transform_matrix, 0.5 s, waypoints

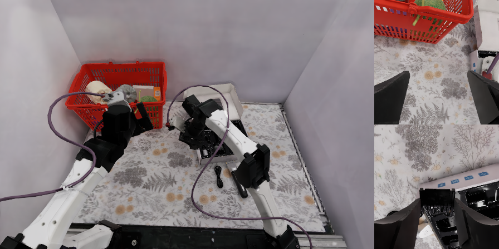R 383 2 122, 4 32 -95, 99 -13 0, 47. L 356 222 302, 91 3 -41, 15 -95 28, 85. Camera -86 41 858, 62 -1 -79, 2 -100 2
right matrix: 0.126 0.991 0.044 0.383 0.938 -0.134 0.319 0.002 0.322 0.001 -0.947 0.122; gripper: 0.047
left matrix: 0.377 0.152 0.914 0.356 0.320 -0.947 0.025 0.222 0.869 0.283 -0.406 0.302; gripper: 0.085

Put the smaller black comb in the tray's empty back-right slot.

right matrix: 0.731 0.603 0.321 0.465 0.563 -0.798 0.217 -0.117 0.387 0.022 -0.922 0.151; gripper: 0.001
left matrix: 0.379 0.152 0.913 0.356 0.319 -0.948 0.025 0.222 0.869 0.281 -0.408 0.302
